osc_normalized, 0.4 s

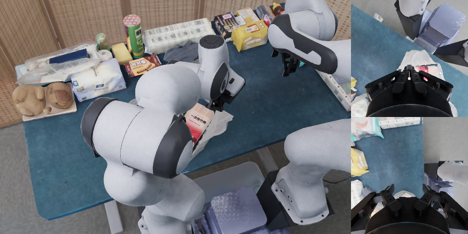R 330 -252 304, -2 0 -100, -100 2 2, 85. L 276 -29 205, -7 -17 -98, -60 79 -9, 1. Camera -339 299 1254, 50 -13 -86, -26 -97 0

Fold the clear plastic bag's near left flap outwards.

[0.000, 0.000, 0.000, 0.000, 0.000, 0.000, -1.00, 0.197, 0.255, 0.035, 0.343, 0.081, 0.597, 1.00]
